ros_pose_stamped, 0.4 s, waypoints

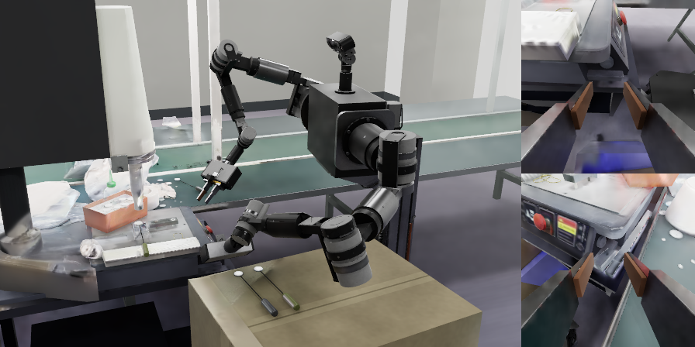R 555 -184 42, 63 49 -60, 61 -79 0, 35. L 559 251 22, 13 -79 -60, -99 -17 0, 35. Base. Camera 738 1791 865, -19 -92 -34, -98 20 0
right_pose: {position: {x: 0.5547, y: -0.1841, z: 0.0416}, orientation: {x: -0.847, y: -0.290, z: -0.422, w: 0.143}}
right_gripper: {position: 0.0349}
left_pose: {position: {x: 0.5593, y: 0.2511, z: 0.0222}, orientation: {x: 0.686, y: -0.576, z: 0.339, w: 0.287}}
left_gripper: {position: 0.0350}
base: {forward: 0.0000, left: 0.0000, turn_left: 0.000}

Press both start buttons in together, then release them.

right_pose: {position: {x: 0.5634, y: -0.1786, z: 0.0313}, orientation: {x: -0.847, y: -0.288, z: -0.422, w: 0.144}}
right_gripper: {position: 0.0000}
left_pose: {position: {x: 0.5612, y: 0.2379, z: 0.0121}, orientation: {x: 0.685, y: -0.576, z: 0.341, w: 0.286}}
left_gripper: {position: 0.0000}
